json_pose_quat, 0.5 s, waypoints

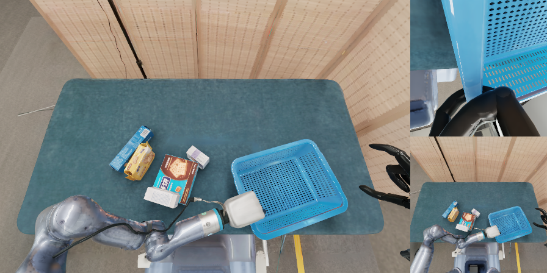R 360 -387 335, 44 66 -60, 71 16 69, 100, tips -26 71 136, -32 156 134, -34 78 85, -46 79 69, -62 78 62. L 254 -168 94, -32 -40 -86, 30 -90 31, 3, tips 15 99 102, 38 111 128, 37 79 83, 48 81 66, 63 82 57. Camera 263 -12 733, 38 1 -92, 3 -100 1
{"right": {"position": [0.360, -0.387, 0.335], "rotation": [0.013, 0.472, 0.761, 0.444], "gripper": 0.100, "thumb": [-0.026, 0.071, 0.136], "index": [-0.032, 0.156, 0.134], "middle": [-0.034, 0.078, 0.085], "ring": [-0.046, 0.079, 0.069], "little": [-0.062, 0.078, 0.062]}, "left": {"position": [0.254, -0.168, 0.094], "rotation": [0.186, 0.956, 0.120, -0.191], "gripper": 0.003, "thumb": [0.015, 0.099, 0.102], "index": [0.038, 0.111, 0.128], "middle": [0.037, 0.079, 0.083], "ring": [0.048, 0.081, 0.066], "little": [0.063, 0.082, 0.057]}}

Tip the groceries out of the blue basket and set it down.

{"right": {"position": [0.360, -0.387, 0.334]}, "left": {"position": [0.254, -0.166, 0.084], "rotation": [0.180, 0.957, 0.120, -0.192], "gripper": 0.000, "index": [0.038, 0.110, 0.128]}}
